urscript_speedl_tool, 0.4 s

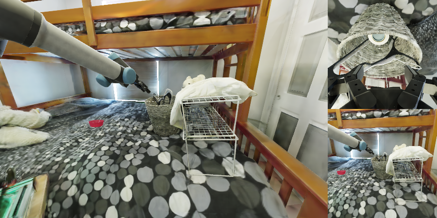R -124 130 839, 59 71 38, -53 -1 85, 74. Camera 475, 0 30 95, 100 1 0

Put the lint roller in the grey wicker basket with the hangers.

speedl(in_tool([0.001, -0.001, 0.003, 0.00, 0.00, 0.00]), a=5)
rq_move(33)
